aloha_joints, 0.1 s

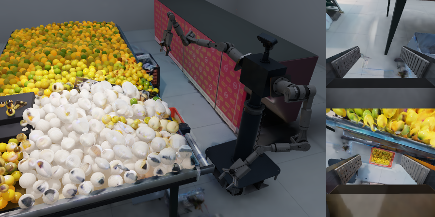R joints -66 25 136 -80 60 138 -18, 505 -680 243, 20 -4 -98, 15 -99 7, 81. L joints 88 95 -78 -88 16 41 -40, 536 437 -228, 75 0 -66, 1 -100 2, 81. Torso joints 26. Base. Head 0 24. Camera 1326 1351 1150, -31 -77 -56, -93 37 0
[1.534, 1.667, -1.364, -1.536, 0.284, 0.712, -0.707, 1.00, -1.156, 0.428, 2.369, -1.398, 1.047, 2.415, -0.309, 1.00, 0.026, 0.000, 0.000, 0.000, 0.000, 0.427]

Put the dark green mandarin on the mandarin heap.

[1.534, 1.667, -1.364, -1.536, 0.284, 0.712, -0.707, 1.00, -1.156, 0.428, 2.369, -1.398, 1.047, 2.415, -0.309, 1.00, 0.026, 0.008, 0.005, 0.005, 0.000, 0.427]
